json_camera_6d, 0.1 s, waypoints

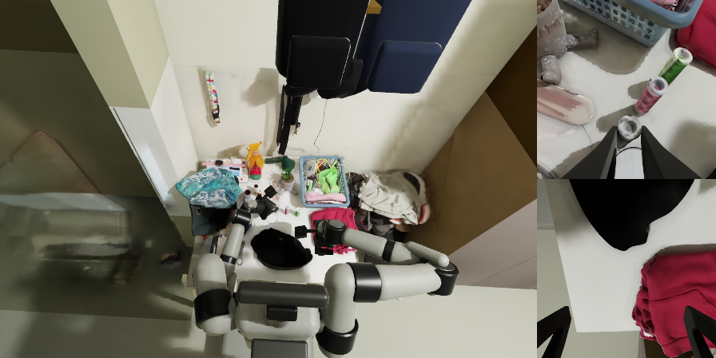R 201 249 1131, -3 57 82, 4 -82 57, 89. L 31 129 1317, 72 9 69, 49 63 -60, 19. Camera 1215, 3 -57 -82
{"right": {"position": [0.201, 0.249, 1.131], "rotation": [-0.999, -0.053, -0.002, 0.042, -0.819, 0.572], "gripper": 0.089}, "left": {"position": [0.031, 0.129, 1.317], "rotation": [0.489, -0.768, -0.413, 0.490, 0.634, -0.599], "gripper": 0.019}}

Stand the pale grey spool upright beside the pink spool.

{"right": {"position": [0.201, 0.249, 1.131], "rotation": [-0.999, -0.053, -0.002, 0.042, -0.819, 0.572], "gripper": 0.089}, "left": {"position": [0.031, 0.136, 1.325], "rotation": [0.494, -0.771, -0.403, 0.482, 0.628, -0.611], "gripper": 0.013}}
